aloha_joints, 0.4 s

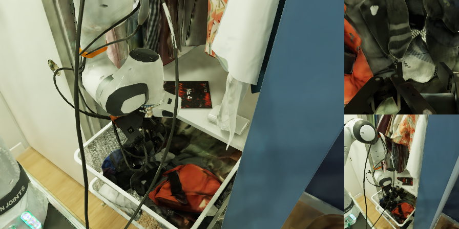R joints -8 31 1 -150 5 183 5, 400 -54 -68, 4 0 -100, 29 96 2, 54. Camera -28 -469 653, 56 44 -70, 62 -78 0
[-0.142, 0.535, 0.018, -2.616, 0.092, 3.195, 0.095, 0.61]

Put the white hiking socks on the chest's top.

[-0.132, 0.553, 0.020, -2.599, 0.102, 3.208, 0.110, 0.94]
